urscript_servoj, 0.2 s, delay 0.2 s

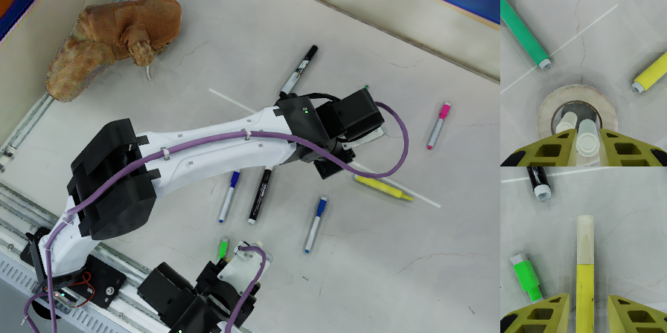R joints 80 109 70 -49 30 88, 144 21 38, 49 -5 -87, -13 -99 -2, 26. L joints -38 129 108 -43 -1 -1, 429 -29 68, 35 -26 -90, -59 -80 0, 13. Camera 148 2 758, 24 13 -96, 48 -88 0
servoj([1.4011, 1.9052, 1.2302, -0.8493, 0.5290, 1.5312]) # right
rq_move(183) # right
servoj([-0.6672, 2.2459, 1.8843, -0.7444, -0.0121, -0.0133]) # left
rq_move(219) # left

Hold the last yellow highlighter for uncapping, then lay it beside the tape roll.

servoj([1.3979, 1.9340, 1.2241, -0.7927, 0.5319, 1.5107]) # right
rq_move(185) # right
servoj([-0.6617, 2.2596, 1.8768, -0.7442, -0.0117, -0.0171]) # left
rq_move(255) # left
